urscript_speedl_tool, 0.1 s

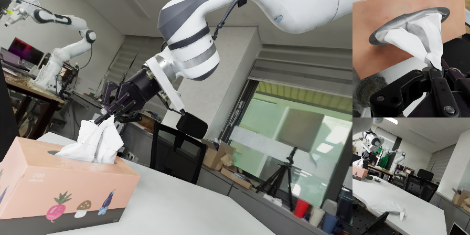R -172 60 420, -31 92 -23, -75 -39 -54, 8. Camera 261, -3 -7 100, 90 -44 0

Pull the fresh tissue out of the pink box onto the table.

speedl(in_tool([0.000, 0.000, 0.000, 0.00, 0.00, 0.00]), a=5)
rq_move(255)
